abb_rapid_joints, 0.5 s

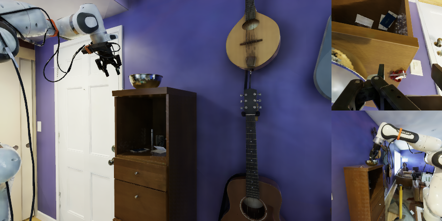R joints 3 -14 5 -85 0 100 -7, 541 83 686, 49 6 -87, -25 96 -8, 68. Camera -151 -720 494, 84 55 -1, 55 -84 0
MoveAbsJ [3.2,-14.2,4.7,-84.9,0.1,100.2,-6.5], vmax, fine, tool0;
g_MoveTo 67.7;

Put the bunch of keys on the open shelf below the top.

MoveAbsJ [5.1,-4.5,6.7,-82.9,-4.8,110.3,-15.1], vmax, fine, tool0;
g_MoveTo 56.0;
